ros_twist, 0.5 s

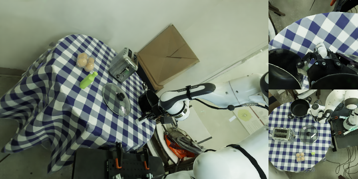R 403 -147 37, -2 0 -100, -26 97 0, 38. Camera 7 538 493, 63 -65 -43, -17 -66 73

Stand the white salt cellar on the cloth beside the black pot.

twist: {linear: {x: -0.001, y: 0.000, z: 0.000}, angular: {x: 0.00, y: 0.00, z: 0.00}}
gripper: {position: 0.000}
